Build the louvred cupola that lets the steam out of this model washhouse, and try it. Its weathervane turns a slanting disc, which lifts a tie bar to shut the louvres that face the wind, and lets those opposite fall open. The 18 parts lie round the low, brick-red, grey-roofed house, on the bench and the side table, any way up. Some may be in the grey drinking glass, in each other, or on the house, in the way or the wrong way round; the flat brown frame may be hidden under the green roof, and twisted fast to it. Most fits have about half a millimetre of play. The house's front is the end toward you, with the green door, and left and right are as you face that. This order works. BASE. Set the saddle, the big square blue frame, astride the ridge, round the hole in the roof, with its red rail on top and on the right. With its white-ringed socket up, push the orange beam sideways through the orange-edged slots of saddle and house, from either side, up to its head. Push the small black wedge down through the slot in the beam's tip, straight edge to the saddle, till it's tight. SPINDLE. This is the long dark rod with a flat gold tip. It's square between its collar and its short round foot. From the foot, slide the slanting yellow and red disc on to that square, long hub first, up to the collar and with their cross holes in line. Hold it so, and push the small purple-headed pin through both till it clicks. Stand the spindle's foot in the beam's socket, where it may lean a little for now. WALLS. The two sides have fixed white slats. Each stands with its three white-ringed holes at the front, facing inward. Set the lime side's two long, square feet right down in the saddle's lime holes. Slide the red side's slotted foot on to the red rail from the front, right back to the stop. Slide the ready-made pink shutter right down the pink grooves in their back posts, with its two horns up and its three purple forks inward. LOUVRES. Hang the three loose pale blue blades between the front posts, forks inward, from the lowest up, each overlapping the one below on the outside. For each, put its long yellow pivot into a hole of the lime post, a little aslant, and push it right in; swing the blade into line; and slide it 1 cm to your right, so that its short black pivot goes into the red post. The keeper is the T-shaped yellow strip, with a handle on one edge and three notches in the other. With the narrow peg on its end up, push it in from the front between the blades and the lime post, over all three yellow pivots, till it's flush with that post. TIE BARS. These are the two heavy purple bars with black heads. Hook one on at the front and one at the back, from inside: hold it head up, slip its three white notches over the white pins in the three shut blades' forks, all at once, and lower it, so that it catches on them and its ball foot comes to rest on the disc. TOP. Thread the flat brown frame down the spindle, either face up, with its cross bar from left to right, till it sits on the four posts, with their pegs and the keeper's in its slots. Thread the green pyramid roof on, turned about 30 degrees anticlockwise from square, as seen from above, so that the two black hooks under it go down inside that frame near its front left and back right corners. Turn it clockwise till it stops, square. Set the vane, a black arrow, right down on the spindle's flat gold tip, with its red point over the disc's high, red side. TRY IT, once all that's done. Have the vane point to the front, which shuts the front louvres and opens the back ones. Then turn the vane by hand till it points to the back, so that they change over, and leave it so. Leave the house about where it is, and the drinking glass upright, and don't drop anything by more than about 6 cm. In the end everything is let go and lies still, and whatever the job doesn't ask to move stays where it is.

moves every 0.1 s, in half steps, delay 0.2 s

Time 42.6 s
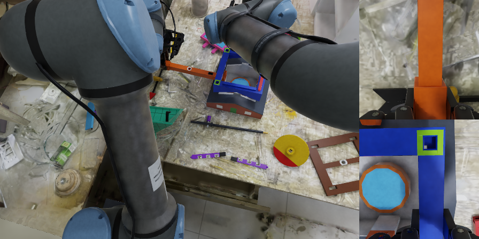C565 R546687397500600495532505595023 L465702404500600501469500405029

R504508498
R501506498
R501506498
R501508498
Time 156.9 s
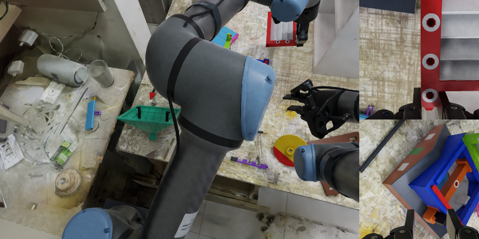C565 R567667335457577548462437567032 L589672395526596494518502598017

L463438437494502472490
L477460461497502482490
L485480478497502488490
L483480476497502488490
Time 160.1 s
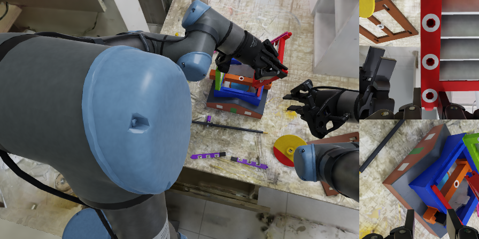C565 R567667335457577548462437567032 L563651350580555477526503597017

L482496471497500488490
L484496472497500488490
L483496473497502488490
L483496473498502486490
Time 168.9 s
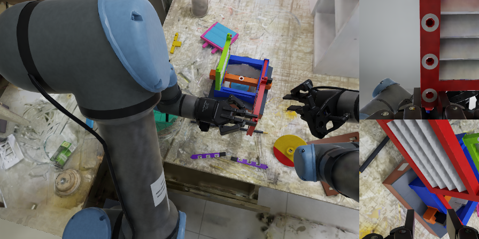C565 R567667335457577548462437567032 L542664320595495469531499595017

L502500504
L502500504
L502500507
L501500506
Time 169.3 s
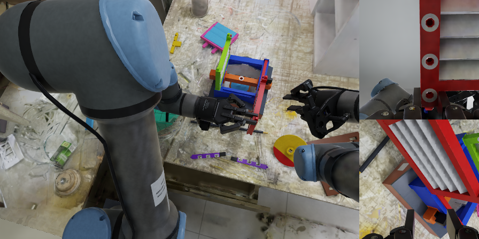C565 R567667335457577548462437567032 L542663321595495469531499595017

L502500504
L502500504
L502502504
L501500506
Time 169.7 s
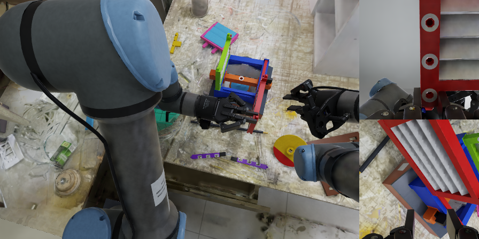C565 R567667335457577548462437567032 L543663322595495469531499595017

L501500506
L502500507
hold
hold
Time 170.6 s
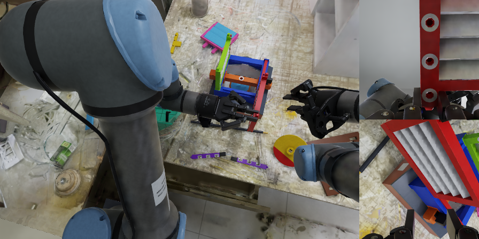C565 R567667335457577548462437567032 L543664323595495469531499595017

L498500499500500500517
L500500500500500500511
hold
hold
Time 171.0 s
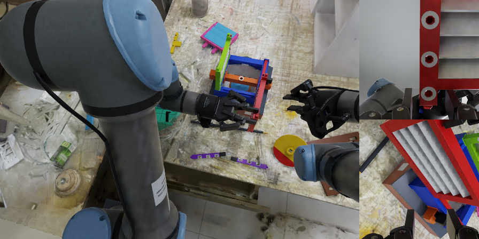C565 R567667335457577548462437567032 L543664323595495469531500595034

R491498495498498496500 L489498504
R485496490496496492500 L479496507
R480494489495494491495 L473488509
R483496489496494492495 L474482510504502501500
R483496492496496492495 L476478511506502499500
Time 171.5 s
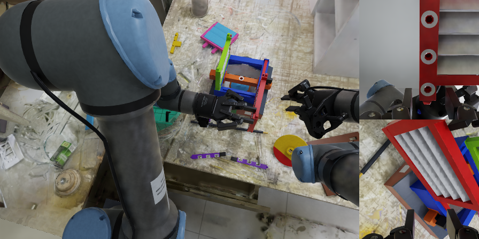C565 R565667334459579545458440568032 L540663324595495469531500595034

R489496494499498494500 L484484508
R492494494499498494500 L491480505506504499500
R492494494498496496500 L496474505508506499500
R489492494498496493500 L495466506510506500500
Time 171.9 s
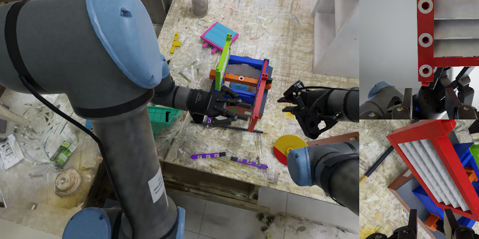C565 R563666333461581543454442568027 L537660325594496468532497595034

R489492494498496493500 L496466505508506499500
R489492494499496494500 L495466503510506500500
R491492493497496495500 L495468506511506499500
R494494495 L496474505508504499500
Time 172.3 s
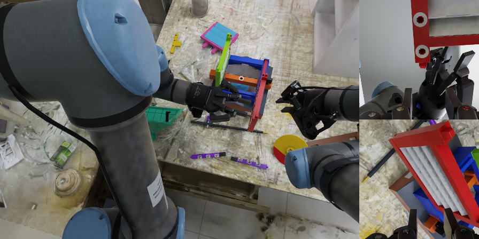C565 R561664331463583541450445567027 L536654326593497464536492593034

R494492495499498494493 L498474506508504499500
R492492494499498494493 L496472505511506499500
R489492491498496493493 L495466506514508498500
R491492493498496493500 L496466505511508499500
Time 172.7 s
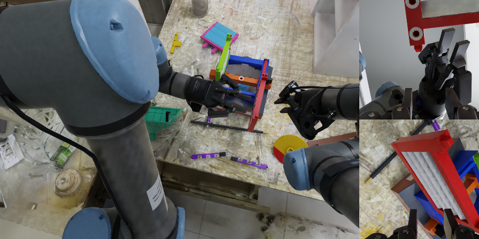C565 R559663330465585540447447567021 L535649327592499461539486591034

R489490494499496494500 L498466506511508499500
R489488494499496494500 L498466506513508500500
R492492497 L499476504510506500500
R488482493497496490500 L495464509518512499500
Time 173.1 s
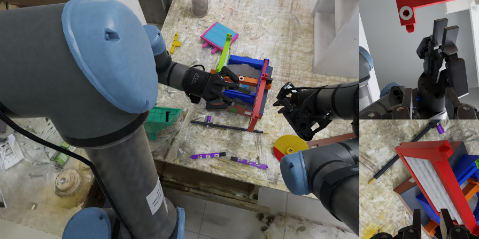C565 R558662329468587538444450566020 L534644329590502456543479588034

R481472485497492485500 L491450518528518497500
R476462478498488480493 L484438526538524497500
R478464480498488480493 L484446526537524499500
R479464481498488480490 L483458530537524502500
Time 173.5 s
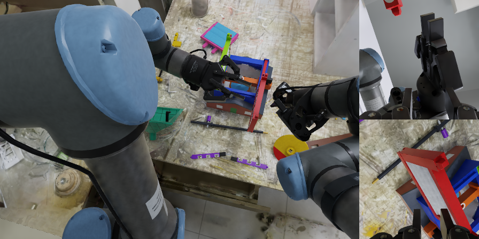C565 R555657326473590535437456564020 L532636332585508448551465579034

R479464481498488480500 L484464533538524500500
R485472483501490483494 L484476533533520501500
R488478486501492486500 L488484528528518500500
R490482487502492488500 L489492527524516502500
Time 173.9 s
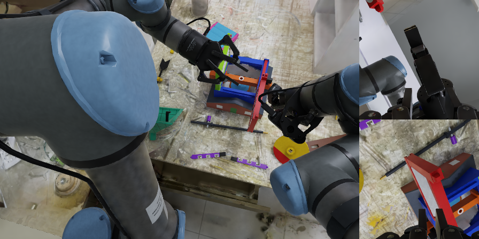C565 R551651323482593532427466560010 L529629337577522440562449560034

R492488491499494492500 L493496518517510501500
R494492495501494493500 L492500519514510501500
R495494493500496490500 L491502524517510501500
R493494489502494488500 L488502531522514502500
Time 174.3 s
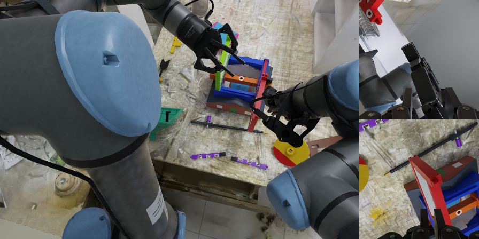C565 R550649321487594532423470557007 L527628341572529437566443549034

R493494492502494491500 L491502524517510501500
R495498493501494493494 L493504522516510502500
R496502492501494493494 L493508525516512502500
R495504491500494490495 L491510531519512502500
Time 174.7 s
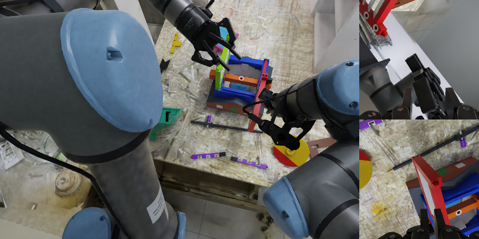C565 R549648319491594532419474553007 L525628346567538436570439538034

R495504491500494490500 L491512531517512501500
R497504495501496493500 L494508521512508502500
R498506496501496496500 L495510519510508503500
R498508496502496494498 L494510521512508502500
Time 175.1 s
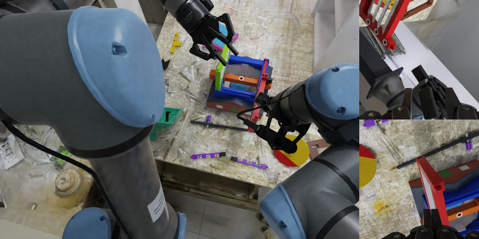C565 R548649318495595532416479550002 L523630351562545436573437526034

R496510492501494493498 L492514529516510502500
R496512492502496491498 L492514529516510502500
R498512493501496493498 L493514528516510502500
R497514495501496493498 L493516525513508503500
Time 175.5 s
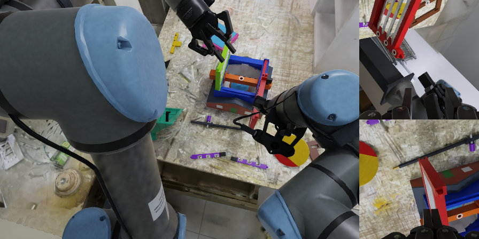C565 R547650317498594533414482548002 L522632356558552437575436516034

R498514496501494493498 L493518528513508503500
R497518495501494493498 L493518528513508503500
R498516496502496494498 L493516528513510503500
R498516496501496496498 L494516526512510502500
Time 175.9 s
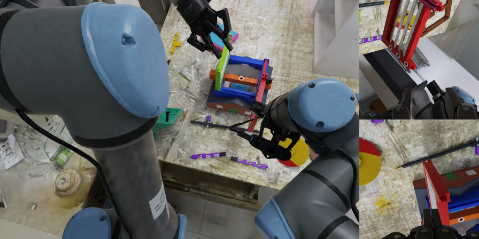C565 R547653316501594534412485545002 L520635361554558439577437507034

R498514496501496496498 L496516525512508502500
R498516496501496496498 L496518525512506502500
R498518496502498494498 L493518525512506502500
R498520496502498494498 L494520526510508503500
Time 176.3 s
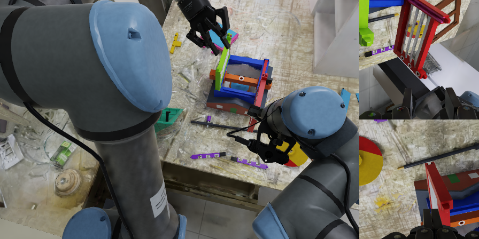C565 R546655315503594534410487542002 L519638366550564441578437498034

R497520498501496496498 L494518526510508503500
R497520498501496496498 L496520527510508503500
R500518497501496496498 L493518528512506502500
R500516497 L495516522510506503500
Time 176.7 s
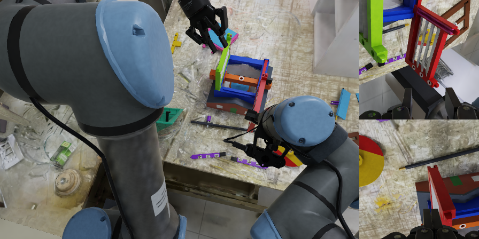C565 R546659315505593535409490541002 L518641370546568443579439491034

R500516497501498496498 L495516522510506503500
R498516499 L497518523510506503500
R498518499501498496498 L496520527510506503500
R498518499500498497498 L497520526509506502500
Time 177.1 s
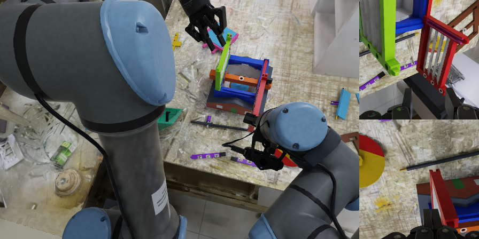C565 R545662314507593536408492539002 L517645375543573446579442484034

R500518497501496496498 L494522526509506502500
R500518497 L494522526510506503500
R500518497502496497498 L494520526510506503500
R498514499 L499514520509506502500
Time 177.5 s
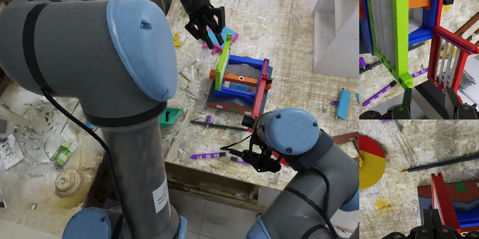C565 R545665314508593537408494538002 L515648380540577450580444478034

R498514499 L498516519507506501500
R498516499500498497498 L498518522509506502500
R500518497 L494522526510506503500
R500518497501498496498 L497520526510504503500
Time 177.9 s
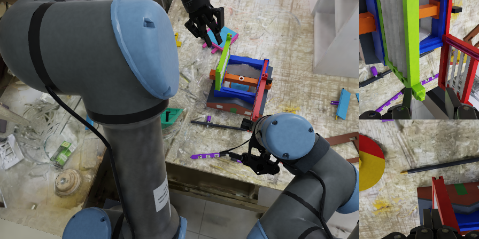C565 R545667314509592537407494536002 L515651384537580452580446472034

R501518498 L497522526509504502500
R498518499 L497522526508506503500
R500516500501498498498 L496522527509506505500
R498516499 L497518523509506505500
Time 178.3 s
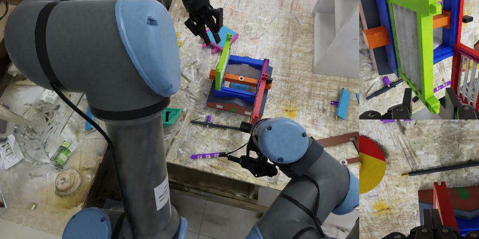C565 R545671314510592538407496536002 L514655388534583456580450467034

R500514500501498496498 L497520523509504502500
R498514499 L497520523509506502500
R500512500 L497522526509504502500
R498514499500498500498 L497522526508506503500
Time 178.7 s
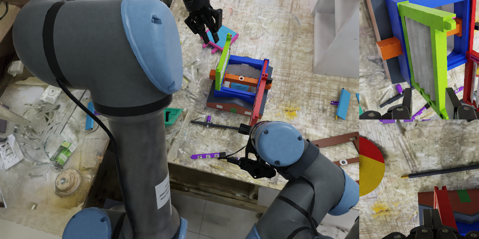C565 R545673314512592538406497535002 L513659393531586460580453462034

R500512500 L497522526508504503500
R500514500501498498498 L497522526510506503500
R499512502 L497522526510504503500
R500512500 L498522522508506503500
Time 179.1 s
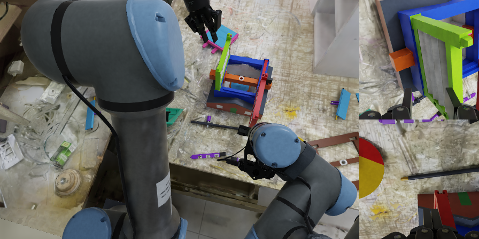C565 R544675314511591539406497534002 L512662398528589464580458457034

R498512499500498497498 L497522523508504503500
R498512499 L497520523509504502500
R497512500 L498522524509504502500
R499510502 L497524523508506503500
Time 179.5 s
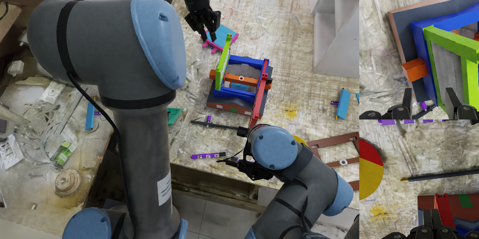C565 R544677314512591539406499533002 L511666402526592469579462452034

R499510502 L497524526508506503500
R499510502 L497522526508504503500
R500512500501498498498 L498522524508504503500
R500512500 L498522522508504503500
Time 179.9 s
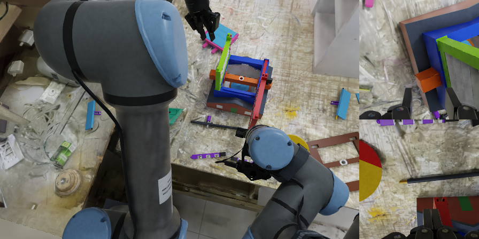C565 R543679314512591539406499533002 L510670407523593472578465448034

R499508502 L498522524508504503500
R498504503 L498522524508504503500
R498504503 L498522524508504503500
R498504503 L498522524509504502500
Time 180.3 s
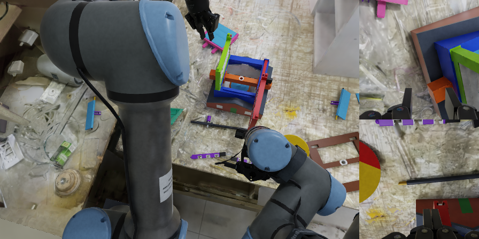C565 R543681314513591540405499532002 L510674411520595477578470445034

R498504503 L498524524509504502500
R496502505 L498524524509504505500
R496502505 L497526523508504503500
R496502505 L498522522508504503500
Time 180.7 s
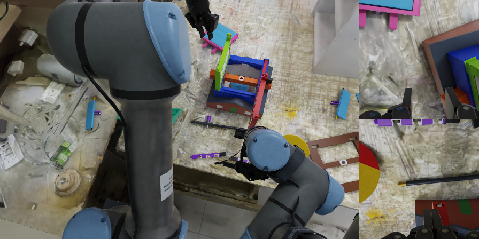C565 R543681314513591540405499532002 L509678416518597482577475442034

R498502503 L497522523508504503500
R496502505 L497522523508504503500
R498502506 L500524523508504503500
R498502506 L500524523508504503500
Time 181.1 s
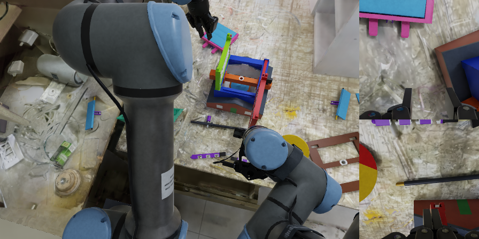C565 R542682315513591540405499532002 L508682420515598486577479439034

R499502504 L498524524508502503500
R496502505 L498524524508504503500
R496502505501500498498 L498524524508504503500
R496502505 L500524523508504503500
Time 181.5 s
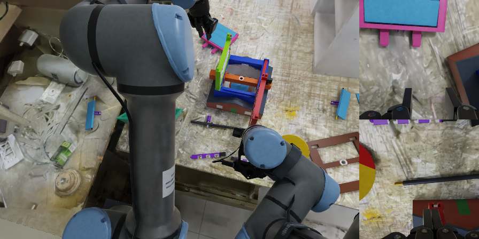C565 R542682316513591540405499532002 L508686424513599490576484437034

R498500503 L501524521506502502500
R498500503 L499524520506502502500
R498500503 L499526520508502503500
R498502503 L499526520508504503500
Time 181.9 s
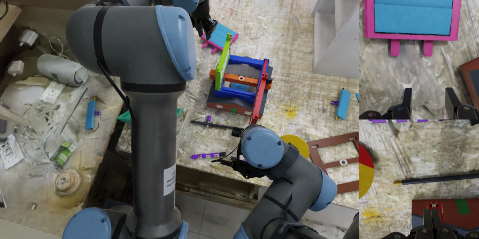C565 R541682316513591540405500532002 L507690428511599494575488435034

R498500503 L501526518506504502500
R498500503 L499524517505504504500
L500520516506502502500
R498500503 L500520513
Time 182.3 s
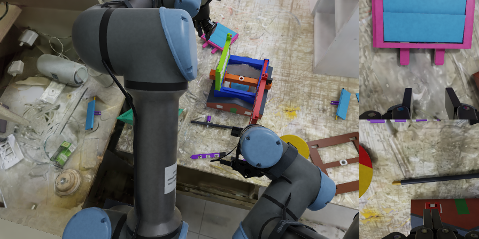C565 R541683317513591540405500532002 L507695432509600498574492434034

L501518511504502501500
L500516510
R500502503 L498512512
L501512508502502501500
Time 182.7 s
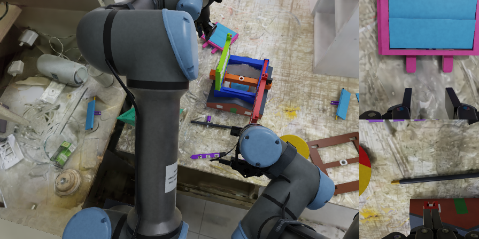C565 R541683317513591540405500532002 L506698434508600501574495433034

L501512508503502502500
R499500502 L499510507
L501512506
R499500502 L501510506502500501500
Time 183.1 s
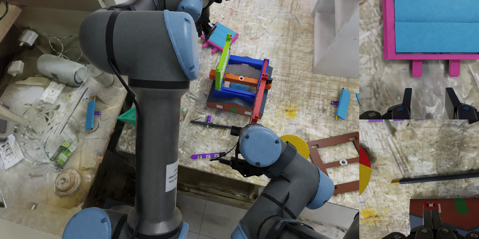C565 R541683317513591540405500532002 L506699436507600503573497432034

L502508507
R499500502 L501508506504500501500
L502510504
L500508503
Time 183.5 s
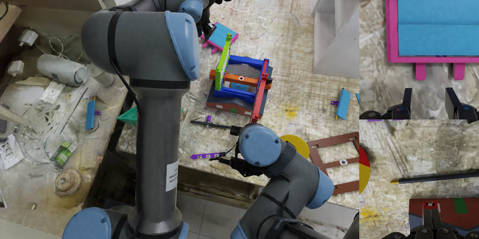C565 R540683318513591540405500532002 L506701437506600504574498432034

R500502500 L502504504
L500506503
R499500502 L500506503502502501500
L500506503
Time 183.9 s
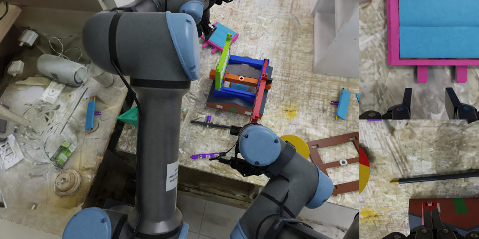C565 R540683318513591540405500532002 L506702438506600505574499432034

L500506503
L503508502
R499500502 L502506501
L502506504
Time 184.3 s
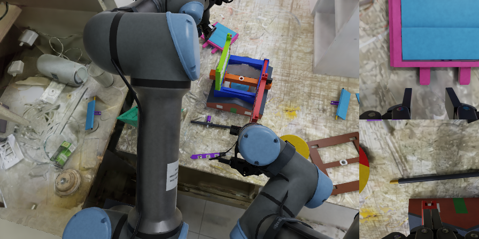C565 R540683318513591540405500532002 L506702438506600505573499432034

L502506504502502501500
L502506504
L502504501
L501504498
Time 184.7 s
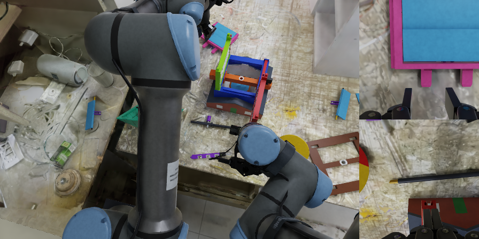C565 R540683318513591540405500532002 L506703439506600506573500431034

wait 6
R500500503
hold
R502498504
R502498504
R502498507
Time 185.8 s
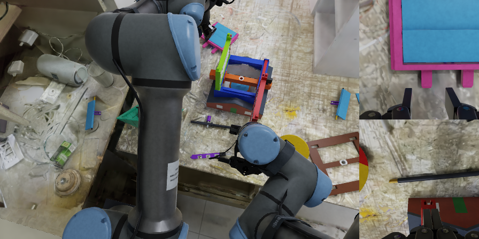C565 R540683318513591540405500532002 L506703439505600506573500431034

R501498506
R501498506
R502498504
R503498505
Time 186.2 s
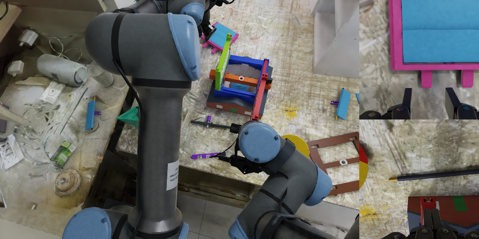C565 R540683319513591540405500532002 L506703439505600506573500431034

R503500505
R503500505
R502498504
R501498506
